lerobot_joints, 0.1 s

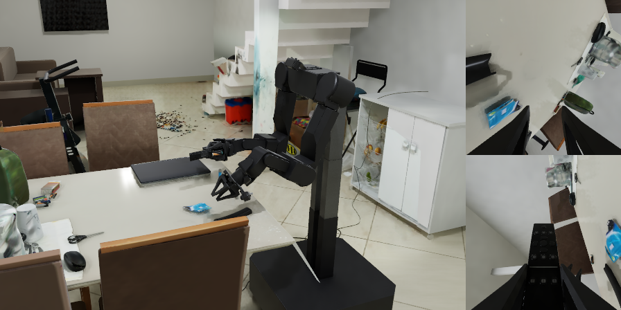R joints -8 2 19 -97 -108 -11 10, 481 -19 174, 84 53 8, -4 22 -98, 35. L joints 25 -1 20 95 90 70 -15, 543 284 115, 80 -10 -60, 60 30 75, 35. Camera 994 1682 813, -33 -88 -34, -94 35 0
{"right_j1.pos": -7.5, "right_j2.pos": 2.3, "right_j3.pos": 18.9, "right_j4.pos": -97.1, "right_j5.pos": -107.6, "right_j6.pos": -11.1, "right_j7.pos": 10.3, "right_grip.pos": 35, "left_j1.pos": 25.3, "left_j2.pos": -0.9, "left_j3.pos": 20.1, "left_j4.pos": 95.0, "left_j5.pos": 89.9, "left_j6.pos": 70.4, "left_j7.pos": -15.2, "left_grip.pos": 35}

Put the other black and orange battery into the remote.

{"right_j1.pos": -7.5, "right_j2.pos": 2.3, "right_j3.pos": 18.9, "right_j4.pos": -97.1, "right_j5.pos": -107.6, "right_j6.pos": -11.1, "right_j7.pos": 10.3, "right_grip.pos": 0, "left_j1.pos": 35.5, "left_j2.pos": 0.6, "left_j3.pos": 28.3, "left_j4.pos": 82.8, "left_j5.pos": 85.0, "left_j6.pos": 75.5, "left_j7.pos": -4.4, "left_grip.pos": 36}
